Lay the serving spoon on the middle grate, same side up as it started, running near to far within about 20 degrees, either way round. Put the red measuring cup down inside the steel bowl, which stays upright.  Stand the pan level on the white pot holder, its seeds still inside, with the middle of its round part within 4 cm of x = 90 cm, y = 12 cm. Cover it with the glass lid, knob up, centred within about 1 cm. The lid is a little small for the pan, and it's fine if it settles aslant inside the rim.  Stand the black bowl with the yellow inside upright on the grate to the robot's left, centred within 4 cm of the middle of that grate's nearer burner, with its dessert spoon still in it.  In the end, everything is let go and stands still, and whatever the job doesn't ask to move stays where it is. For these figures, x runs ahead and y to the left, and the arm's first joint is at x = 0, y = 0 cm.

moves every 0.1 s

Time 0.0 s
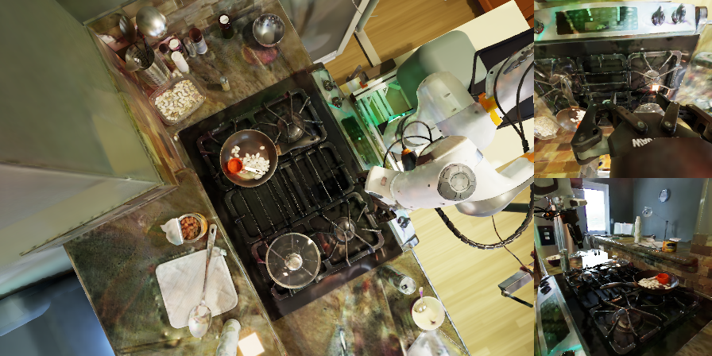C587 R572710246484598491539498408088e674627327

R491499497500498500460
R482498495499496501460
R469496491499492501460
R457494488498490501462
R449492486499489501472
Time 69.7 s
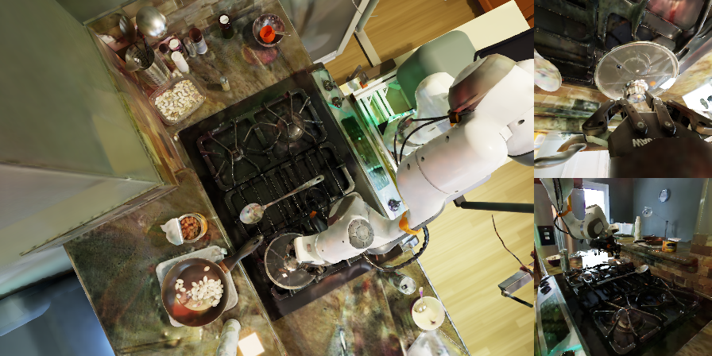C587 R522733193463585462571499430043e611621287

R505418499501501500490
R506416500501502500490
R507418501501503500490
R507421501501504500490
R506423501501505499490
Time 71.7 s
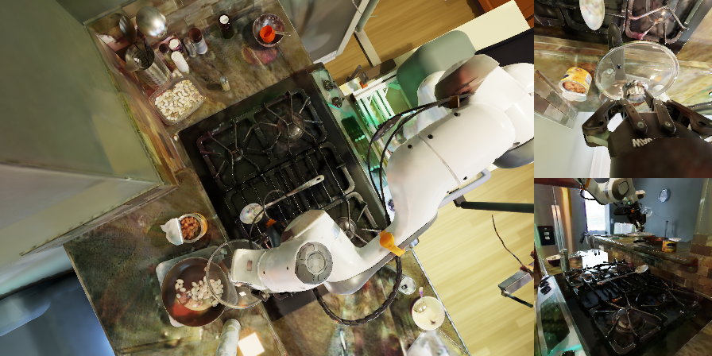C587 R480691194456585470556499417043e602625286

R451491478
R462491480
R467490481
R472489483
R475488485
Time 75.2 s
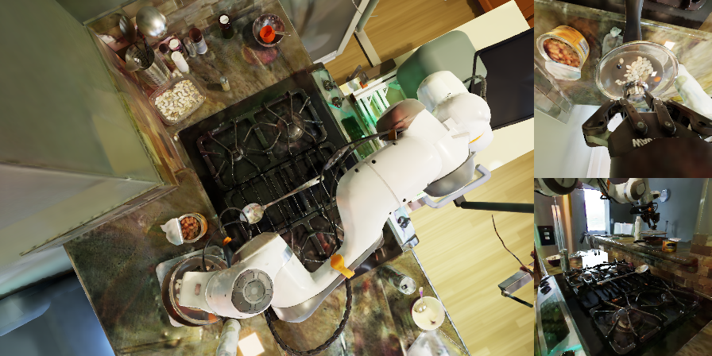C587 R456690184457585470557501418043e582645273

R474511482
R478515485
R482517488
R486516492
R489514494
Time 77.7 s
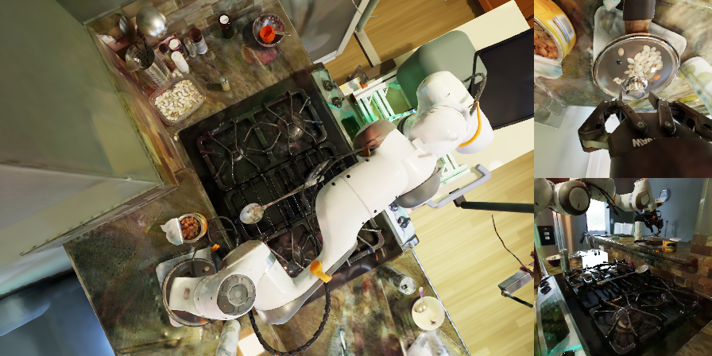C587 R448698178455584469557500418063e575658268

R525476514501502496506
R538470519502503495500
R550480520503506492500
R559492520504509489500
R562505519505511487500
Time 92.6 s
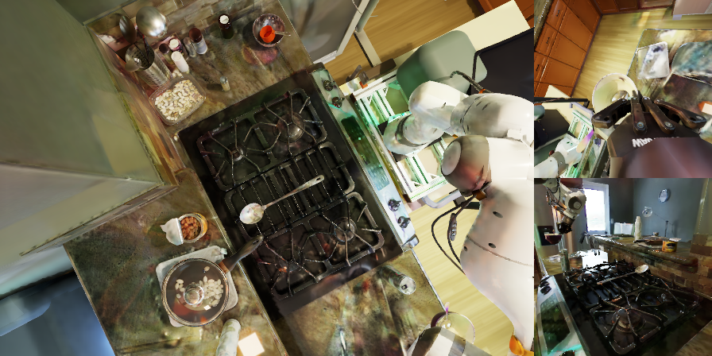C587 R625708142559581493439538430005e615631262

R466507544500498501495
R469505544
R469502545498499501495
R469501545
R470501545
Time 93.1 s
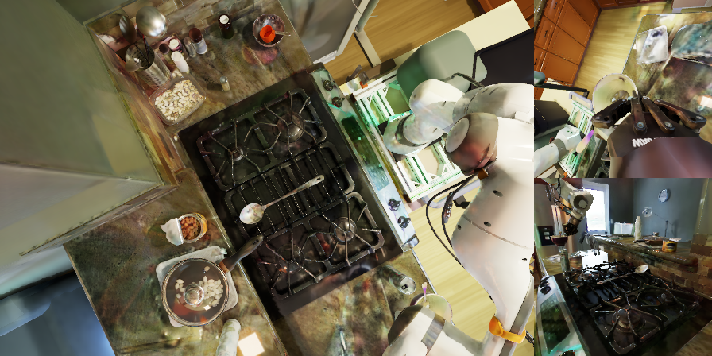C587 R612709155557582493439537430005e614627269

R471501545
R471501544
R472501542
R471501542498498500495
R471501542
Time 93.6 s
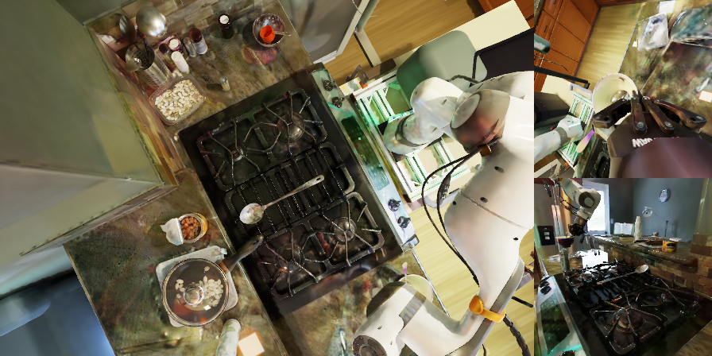C587 R599709169557582492439536430005e614623276

R471501541
R471502542
R470503543
R470503543
R469504543499498501495
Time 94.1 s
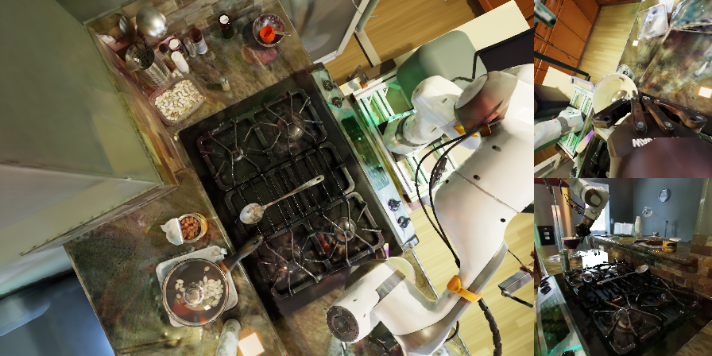C587 R586709181557582491438536430005e614621281

R469505543
R469505542
R472512542
R474519541499498501495
R477524540499497501495
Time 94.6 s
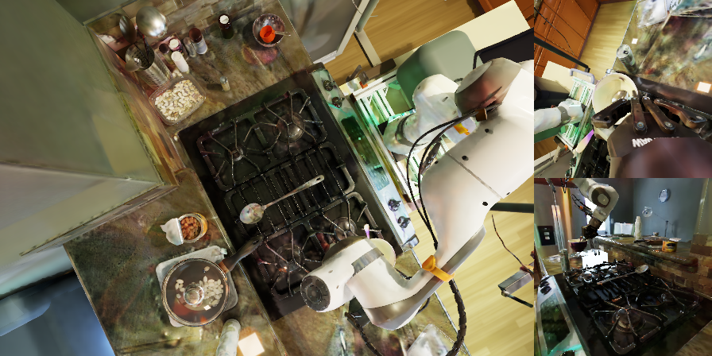C587 R574712194557582490438535430005e612621285

R483532536499497501495
R486538532499498502495
R488542528499498502495
R492534519499498503495
R494534514499498503495
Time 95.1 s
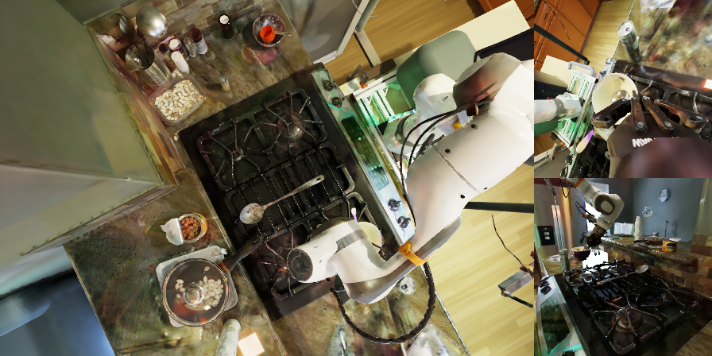C587 R569722204558581491439535429005e611621286

R494532510499498503495
R494532509499498503495
R494531509
R493528508
R494522507
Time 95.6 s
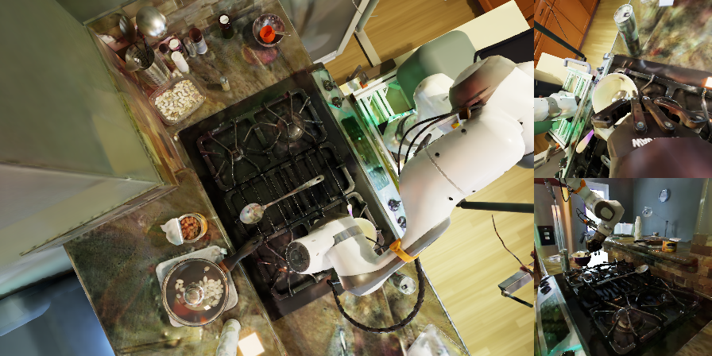C587 R569730207557581490439535429005e609622285

R495519505
R495518504
R496518504
R496519504
R496519504
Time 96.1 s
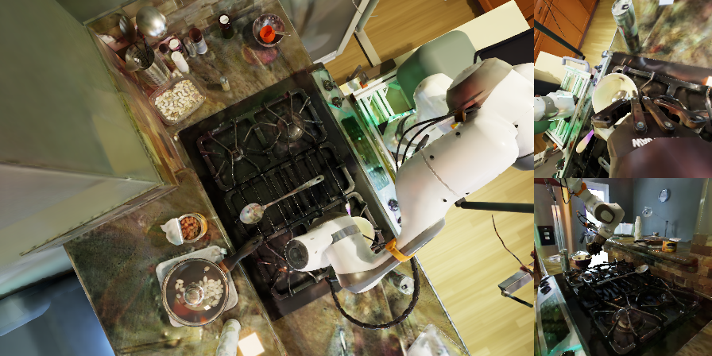C587 R568734207557582490439535429005e608622284

R496517503
R496514503
R496511502
R497509502
R497509502
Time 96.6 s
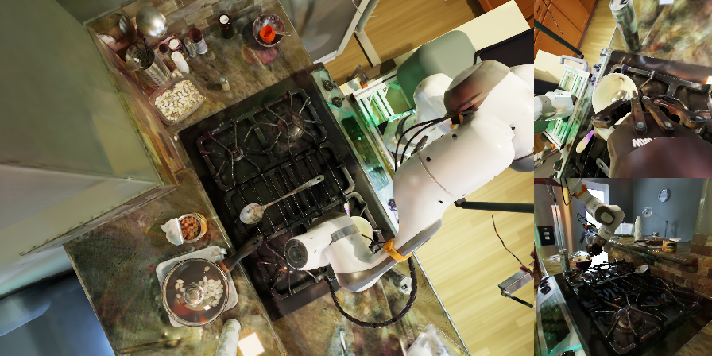C587 R568736207557582490439534429005e608623284

R498508503
R498506503
R499503502
hold
hold
hold
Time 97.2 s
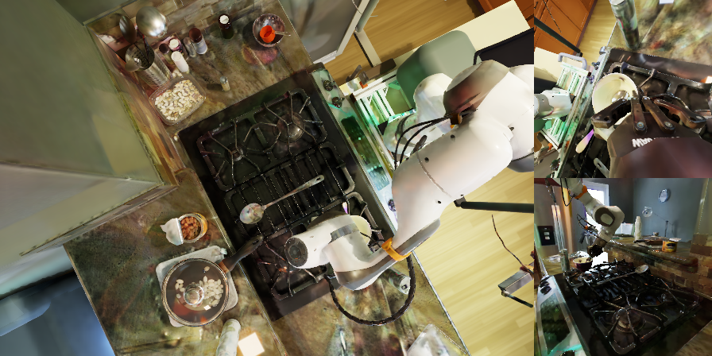C587 R567737208556582490439533428005e607623284

R499500500500500500525
R499500500500500500525
R494493501500500500523
R490485501500500500513
R481470502
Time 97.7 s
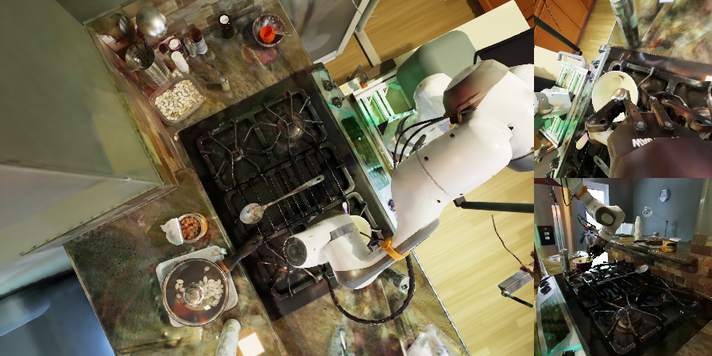C587 R565737208555583491439532428030e607623284

R475456503
R470443505
R468435506
R470438506502501497500
R473443505502501497500
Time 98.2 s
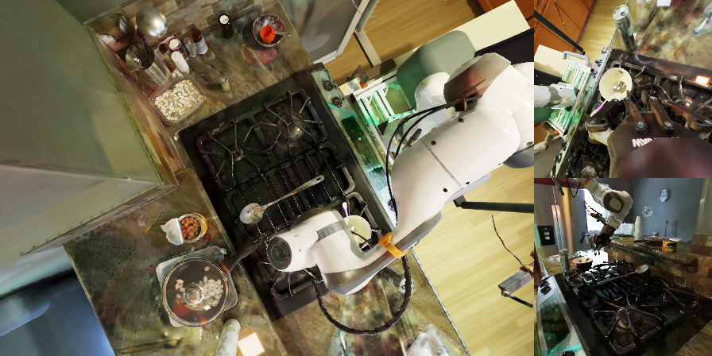C587 R554719210554583489439530427030e606622286

R480455504503501497500
R485466502503501497500
R492479500503501497500
R496489499504501497500
R499495499504501497500
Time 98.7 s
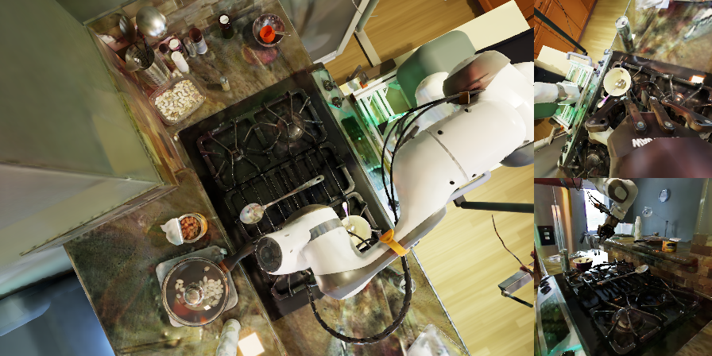C587 R549709211554584489439529427030e606623287

R500497499504501496500
R501497499503501496500
R501496499503501497500
R500496498502501498500
R500497498
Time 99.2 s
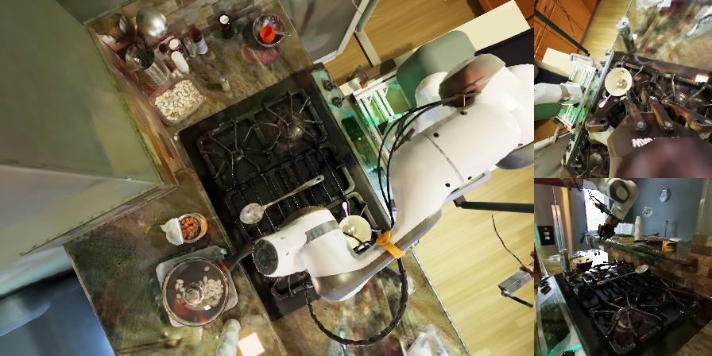C587 R549709211556583491439533428030e604623286

R500498498
hold
hold
hold
hold
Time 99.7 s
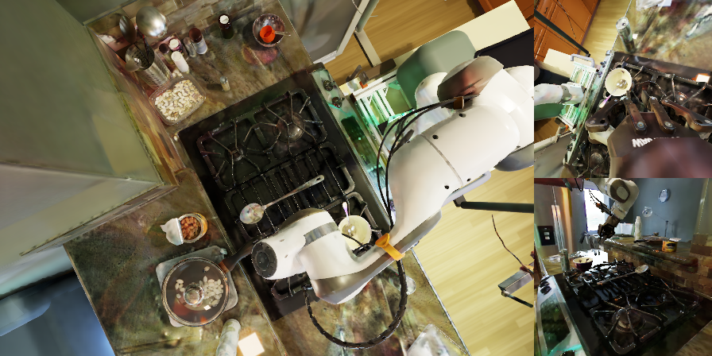C587 R549708211556583491439533428030e604624285

hold
hold
hold
hold
hold
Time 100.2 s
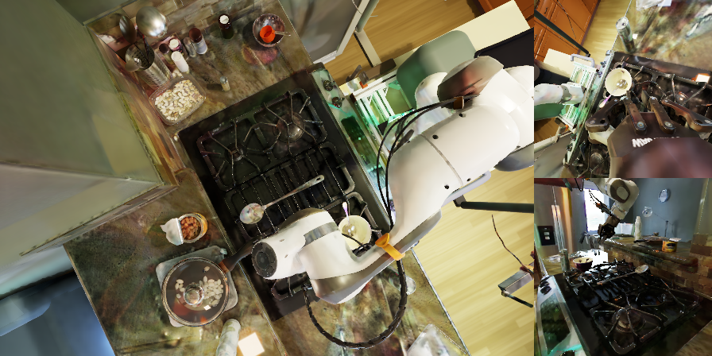C587 R549708211556583491439533428030e604624285

hold
hold
hold
hold
hold
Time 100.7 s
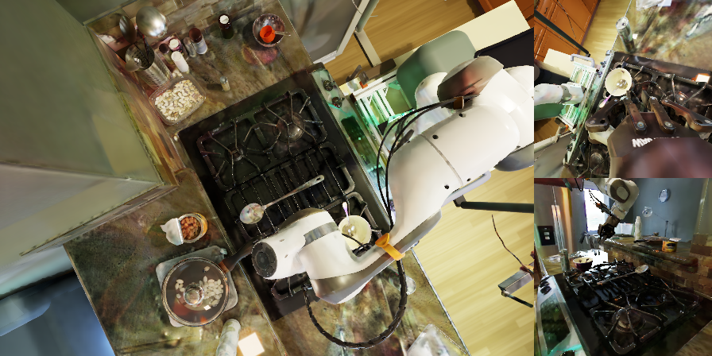C587 R549708211556583491439533428030e604624285

done
